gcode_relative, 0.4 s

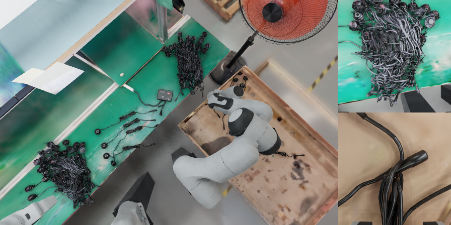R 240 -704 43, 11 11 -99, 76 63 16, 41. L 307 397 453, 4 -3 -100, 0 -100 3, 78. Camera 226 -239 1246, 13 -10 -99, -59 -81 0

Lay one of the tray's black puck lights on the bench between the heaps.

T1 G91 G1 X-0.3 Y0.4 Z-0.4 A-0.2 B0.1 C0.0 S26.6
T2 G91 G1 X0.0 Y0.0 Z0.0 A0.0 B0.0 C0.0 S78.0
